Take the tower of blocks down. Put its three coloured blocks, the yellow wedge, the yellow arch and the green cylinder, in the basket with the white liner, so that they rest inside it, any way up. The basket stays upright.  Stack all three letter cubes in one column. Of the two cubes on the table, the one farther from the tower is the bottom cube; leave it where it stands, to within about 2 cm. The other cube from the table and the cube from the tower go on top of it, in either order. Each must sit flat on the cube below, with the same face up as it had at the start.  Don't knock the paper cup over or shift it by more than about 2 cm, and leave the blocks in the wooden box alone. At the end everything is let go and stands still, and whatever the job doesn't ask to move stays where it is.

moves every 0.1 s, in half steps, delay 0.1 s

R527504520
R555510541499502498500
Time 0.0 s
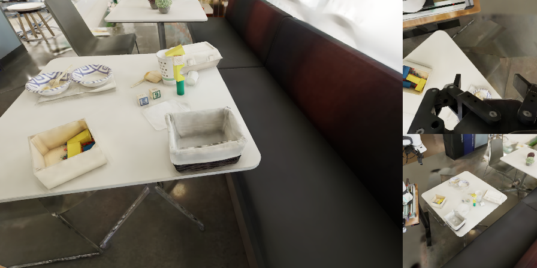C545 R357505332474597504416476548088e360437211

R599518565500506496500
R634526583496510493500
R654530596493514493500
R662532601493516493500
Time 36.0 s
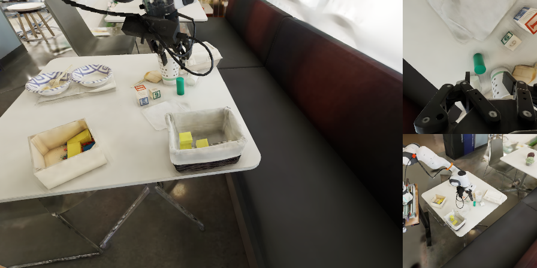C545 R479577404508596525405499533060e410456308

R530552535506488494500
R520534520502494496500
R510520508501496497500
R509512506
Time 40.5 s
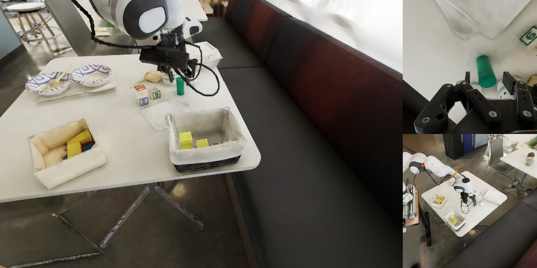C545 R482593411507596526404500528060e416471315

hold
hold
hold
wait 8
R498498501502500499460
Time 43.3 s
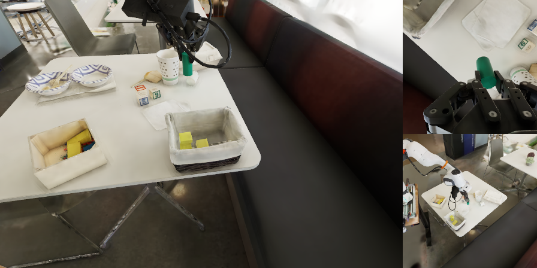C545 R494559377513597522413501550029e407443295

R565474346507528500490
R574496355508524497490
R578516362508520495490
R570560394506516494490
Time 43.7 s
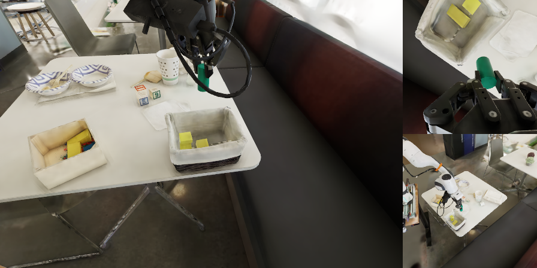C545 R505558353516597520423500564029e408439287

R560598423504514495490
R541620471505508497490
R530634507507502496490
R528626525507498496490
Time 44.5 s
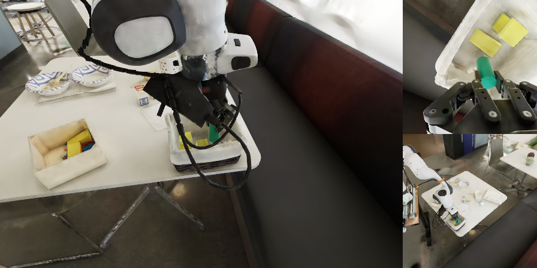C545 R510587342519597518428501570029e420450291

R528534522508496497490
R518518517506496498490
R508508512503498501490
R508502512
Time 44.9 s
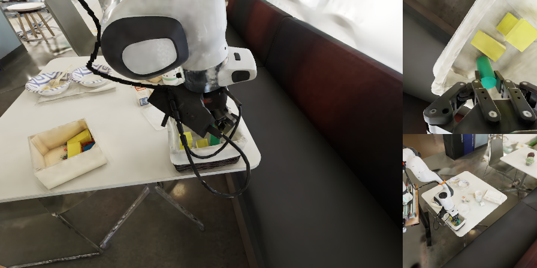C545 R511590342519597518428501570029e422453292

R506502513
R508502512
R508502512
R508502512
R508502512
R508502512
R506502510
R505504508
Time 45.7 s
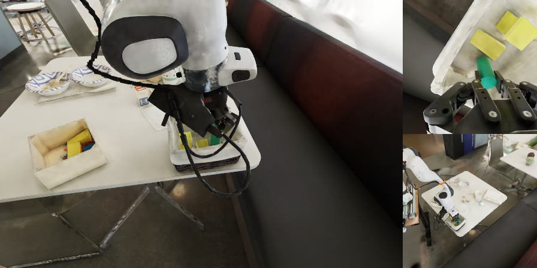C545 R511590342519596519428500570029e422453292

R503506505
R502506503
R499504503
hold
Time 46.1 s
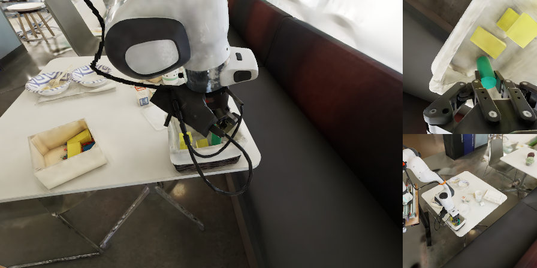C545 R512591343519596519428500569029e423454292

hold
hold
hold
hold
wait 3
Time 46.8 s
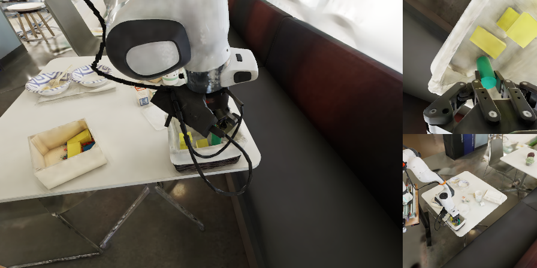C545 R512591343518596520428500569029e423454292

hold
R500498500502498499514
R502500499501498497514
R502498499499500498514
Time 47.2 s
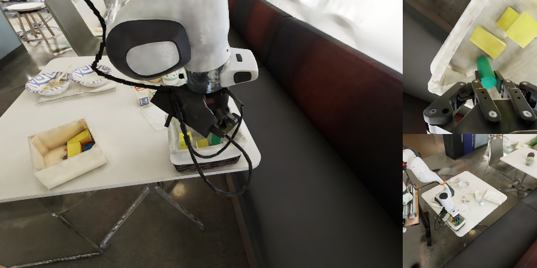C545 R512591343518596520427499569035e423454292

R501496497499500498508
R486470490498500501500
R474446481
R458402482495502503500
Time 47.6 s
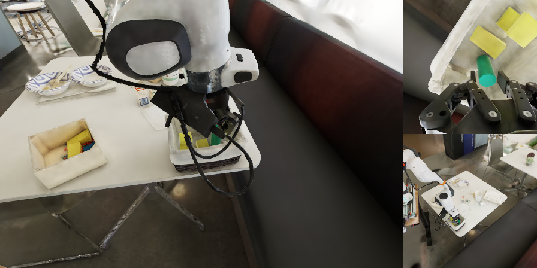C545 R512589344518596520427499568043e421452291

R439368482493504504500
R412370514490508506500
R388386548488510508500
R382438590485512507500
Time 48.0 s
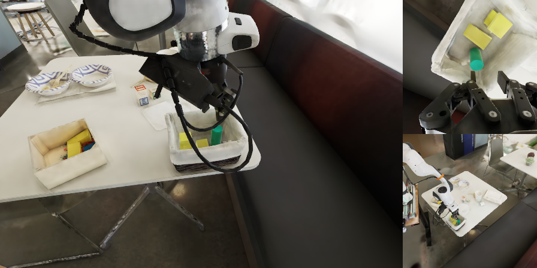C545 R505572347515597519427498569043e413444290

R392484617484514508500
R401518623481516507517
R412532625481516507517
R423534625480516506514
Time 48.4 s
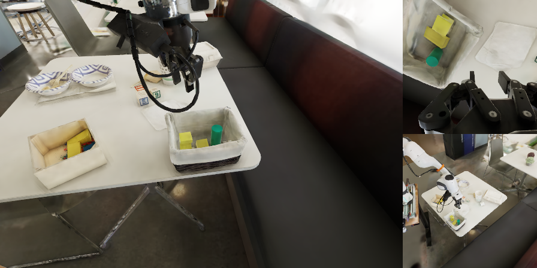C545 R485570367509599512430497572054e404442296

R427534627480516506505
R430536628482516505500
R429538631482516505500
R437546621485514503500
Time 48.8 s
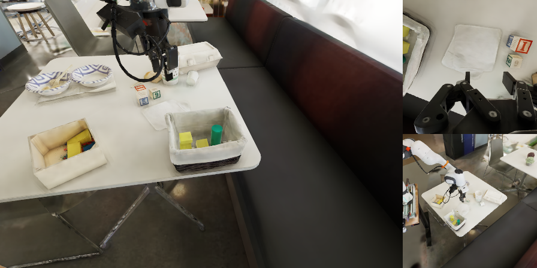C545 R469573386503600506434498575059e401447306

R443556615487514501500
R458568594489512502500
R470576576491510501500
R487578554493510500500
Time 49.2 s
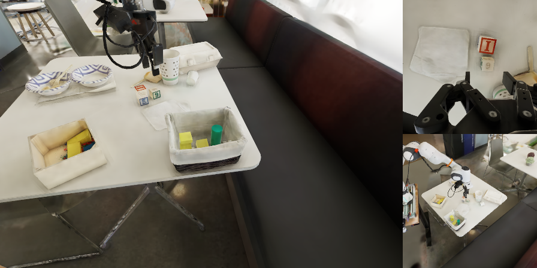C545 R459580401499600501437499577059e400456315

R499574539496510498500
R507560526498508497500
R510544522501508497500
R509524511502506496500
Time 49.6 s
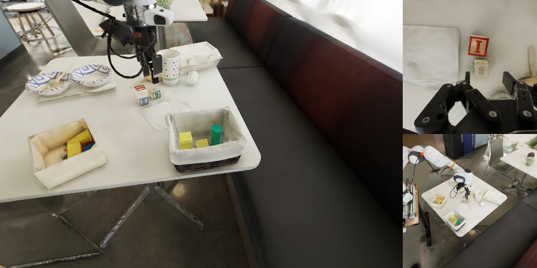C545 R458589404498600499438500578059e401462319

R507508500501504497500
R507502500502504496500
R507502500
R504502502
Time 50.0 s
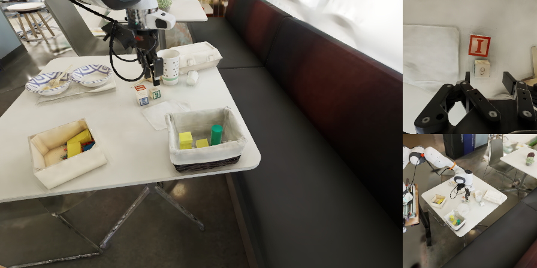C545 R459590404498600499438500578059e401464320

hold
hold
hold
hold
hold
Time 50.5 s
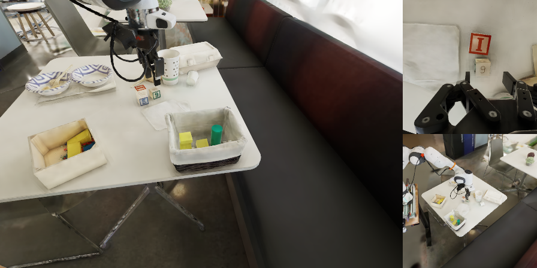C545 R459590405499600500438499579059e401464320

R496504498
R498502497
R498500497
hold
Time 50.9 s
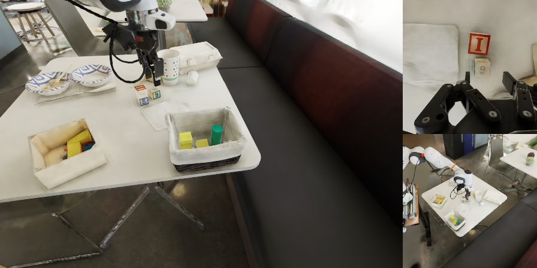C545 R459590405499600501439499579059e401464320

R501498497
R502496496
R502496496
R507516503
R513536509502502496500
R512552511
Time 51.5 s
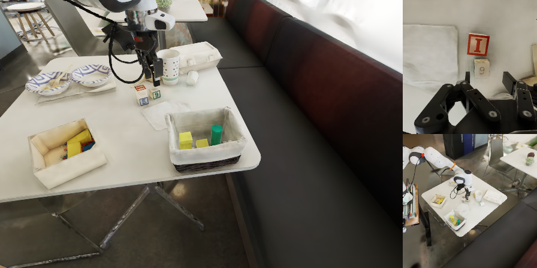C545 R459591405500600501439499580059e401464321

R510566512502502499500
R506568510
R506560513502502503500
R506546517
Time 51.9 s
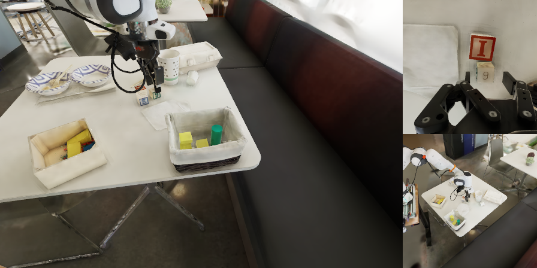C545 R459598404501600501440500580059e402467322

R507534522
R503518512502500503500
R499508503499500503500
R499504503
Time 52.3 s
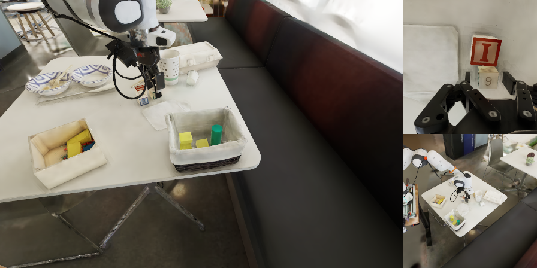C545 R459601403501600500440500580059e402469323

R499504503
R499504503
R499504503
R499504503
R499504503
R499504503
R499504503
R500504504
R500504504
R500504504
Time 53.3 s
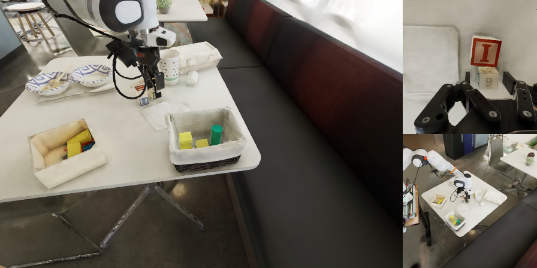C545 R459601403500600500440500580059e403469323

R500504504
hold
hold
hold
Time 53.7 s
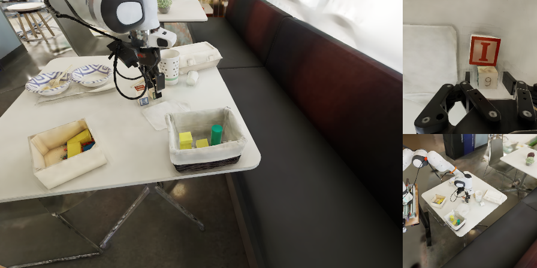C545 R459602404500600500440500580059e403470323

hold
hold
R499496498500498500460
R498494497500498500460
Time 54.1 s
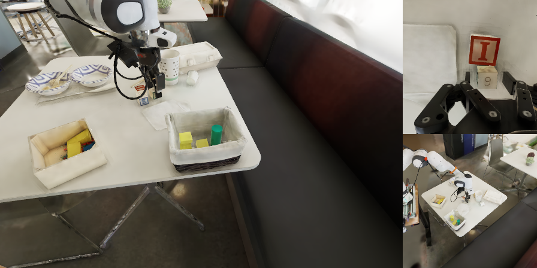C545 R459602404500600500440500580057e403470323

R498494497498498501460
R498494497498500501460
R498492497500500500462
R498490497500500500470
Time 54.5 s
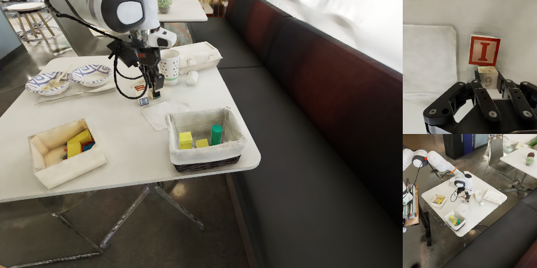C545 R459602404499600500440500580030e403470323

R495464489497500499471
R491436482496500500471
R490394478494504499490
R488360474495508496490
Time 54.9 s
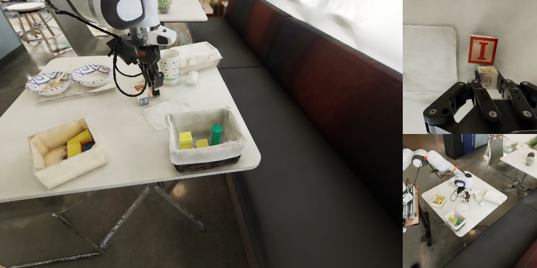C545 R459597404498600499440500580030e402467322

R476358456496512493490
R462370437496516493490
R448412419497516492490
R442450409499514491490
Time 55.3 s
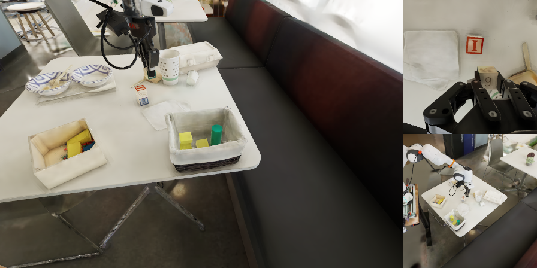C545 R456579403498600500444499583030e398457317

R458502427499512491490
R479538452502508492490
R493552471502506492490
R502552485503506493490
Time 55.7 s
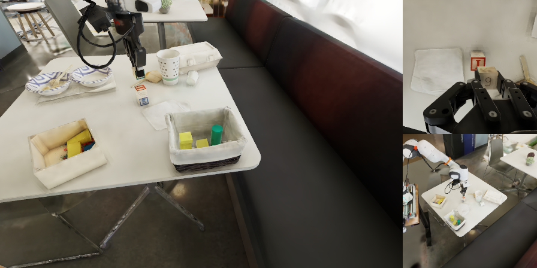C545 R451580395499600500446500584030e395451313

R503540493501504494490
R503528501502504496490
R500516500
R499508498502504499490
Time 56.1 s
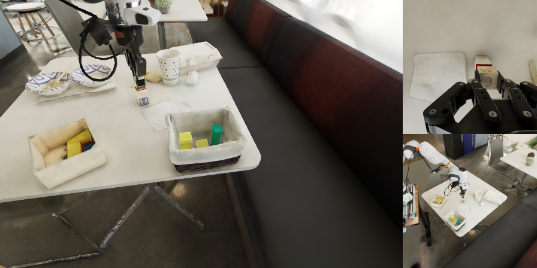C545 R451585394499600499446501584030e395452314

hold
hold
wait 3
R500504500503502498530
R501506502503502498530
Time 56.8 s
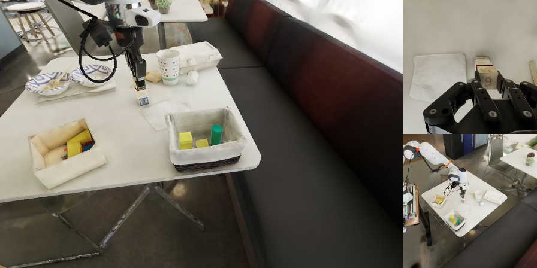C545 R451586394499600499447500585030e395452314

R500502500502502499530
R499498498500502500522
R496466491497500499514
R492436484494500499505
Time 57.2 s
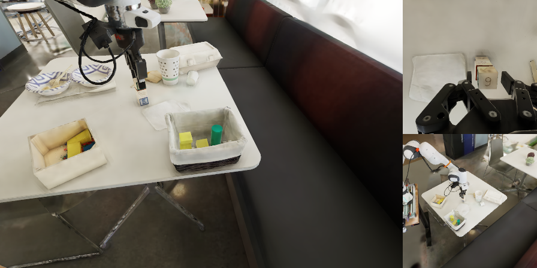C545 R451586394500600500447500585060e395451314

R491390482494500499529
R491350479494500499529
R493342478493500497526
R496352479493500497518
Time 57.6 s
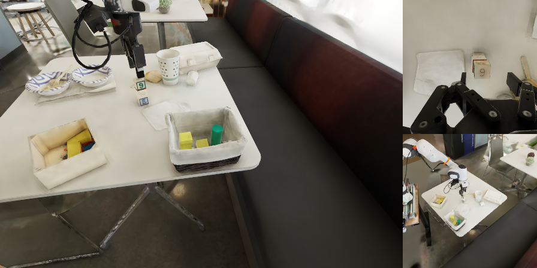C545 R450572395499600501448499585080e393447309

R497390476493500497509
R498426478493500497500
R504468483493498497500
R505494490496498498500
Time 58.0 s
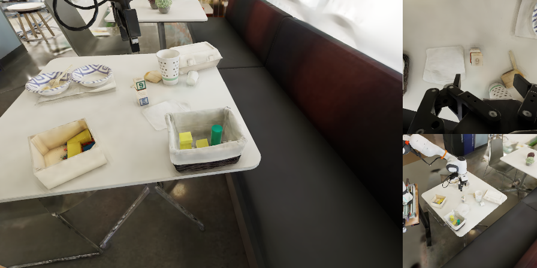C545 R450558395499600502448498586089e391441304

R505502490
R505502490
R506502491
R506500491
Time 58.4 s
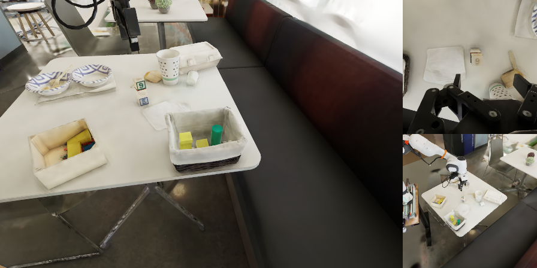C545 R450558395499600502448498586089e391441304

R506500491
R503500493
R501498494
hold
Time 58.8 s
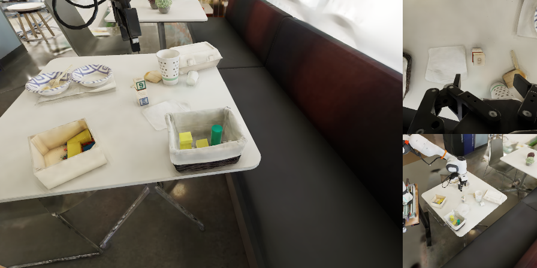C545 R451558394500600501448499585089e391441304

hold
hold
hold
hold
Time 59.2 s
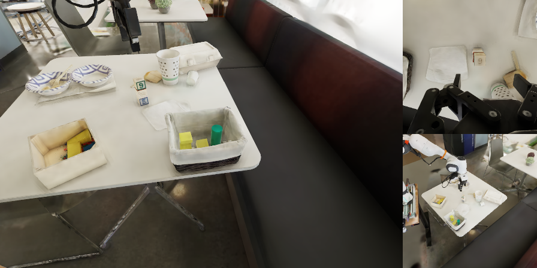C545 R450558394500600500448500585089e390441304

hold
hold
hold
hold
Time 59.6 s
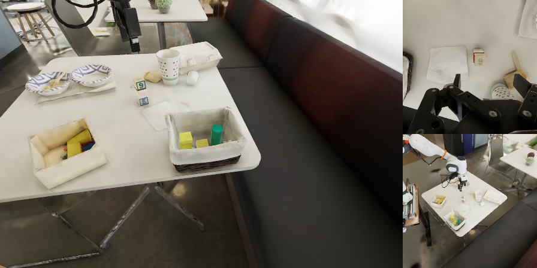C545 R450558393500600500448500585089e390441304

hold
hold
hold
hold
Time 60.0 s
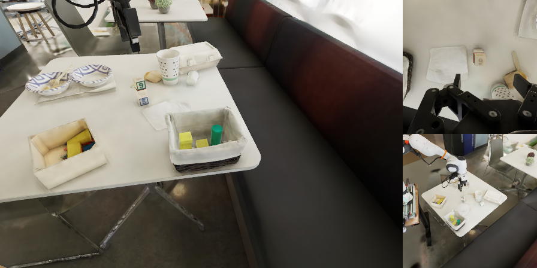C545 R450558393500600500447500585089e390441304

hold
hold
hold
hold
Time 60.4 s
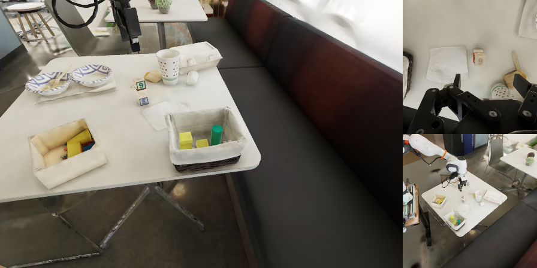C545 R450558394500600500447500585089e390441304

done
